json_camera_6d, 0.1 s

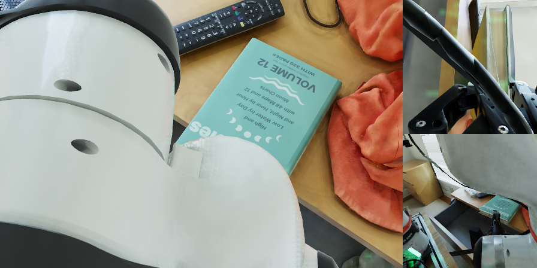R 47 42 850, -1 -87 50, 6 -50 -86, 26. Camera 862, 0 -36 -93
{"arm": {"position": [0.047, 0.042, 0.850], "rotation": [-0.998, -0.023, -0.055, 0.059, -0.499, -0.864], "gripper": 0.026}}

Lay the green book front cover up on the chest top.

{"arm": {"position": [0.047, 0.039, 0.849], "rotation": [-0.998, -0.023, -0.061, 0.065, -0.483, -0.873], "gripper": 0.000}}
